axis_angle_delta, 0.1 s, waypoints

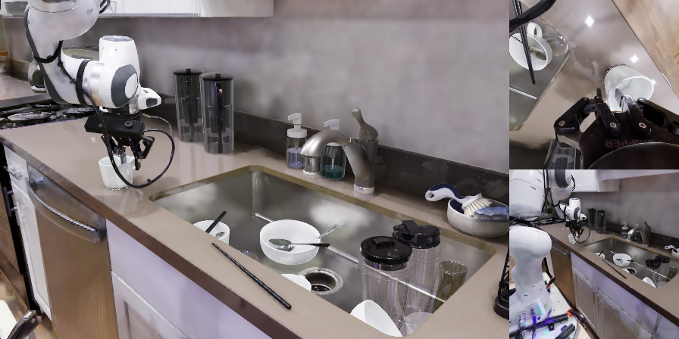R 508 493 60, 12 24 -96, -66 74 10, 34. Camera 17 -544 436, 63 70 -34, 74 -67 0

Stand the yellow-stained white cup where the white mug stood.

position: 0.1 -0.3 2.9; rotation: 0.99 -0.10 -0.01 0.1; gripper: 3.4
